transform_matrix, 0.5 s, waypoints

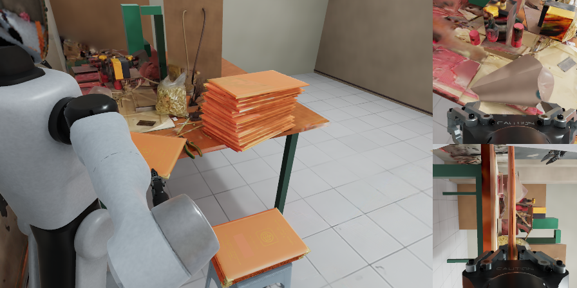R 204 -179 46, 74 67 4, -3 -3 100, 14. L 418 435 267, 52 -25 -82, -39 -92 3, 101. Camera -380 -614 590, 80 30 -52, 36 -93 1
right matrix: -0.667 -0.026 0.745 0.204 0.745 -0.033 0.666 -0.179 0.007 0.999 0.041 0.046; gripper: 0.014
left matrix: 0.760 -0.389 0.521 0.418 -0.301 -0.921 -0.248 0.435 0.576 0.032 -0.816 0.267; gripper: 0.101

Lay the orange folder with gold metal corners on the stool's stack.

right matrix: -0.267 -0.028 0.963 0.132 0.964 -0.010 0.267 -0.363 0.002 1.000 0.030 0.046; gripper: 0.000
